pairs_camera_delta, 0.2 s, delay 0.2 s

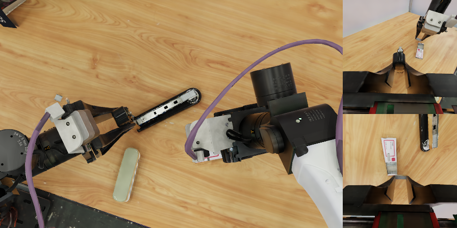R 138 29 700, -33 8 94, -18 -98 2, 32. L -81 8 646, 88 -43 22, 46 87 -15, 28. Camera 759, 0 -17 -99

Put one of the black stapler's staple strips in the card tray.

R: position x=+1 y=+24 z=+17 rotation rx=-6.3 ry=-0.8 rz=-0.4 grip=-11 | L: position x=+0 y=+0 z=+0 rotation rx=+0.0 ry=+0.0 rz=+0.1 grip=-12
